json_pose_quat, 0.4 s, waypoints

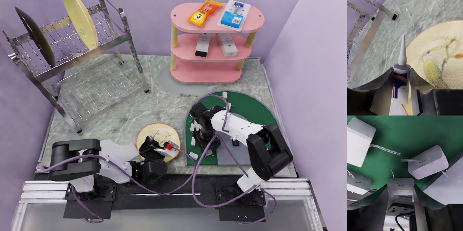R 178 -174 44, -2 -2 -100, 41 -91 1, 38. L 206 73 86, 98 -11 -16, -19 -74 -65, 26. Camera -175 -9 962, 50 -1 -87, 2 -100 3
{"right": {"position": [0.178, -0.174, 0.044], "rotation": [0.007, 0.978, 0.209, -0.014], "gripper": 0.038}, "left": {"position": [0.206, 0.073, 0.086], "rotation": [0.195, -0.698, 0.307, -0.617], "gripper": 0.026}}

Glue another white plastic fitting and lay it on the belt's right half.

{"right": {"position": [0.205, -0.136, 0.109], "rotation": [0.003, 0.932, 0.363, -0.006], "gripper": 0.000}, "left": {"rotation": [0.192, -0.700, 0.305, -0.617], "gripper": 0.000}}
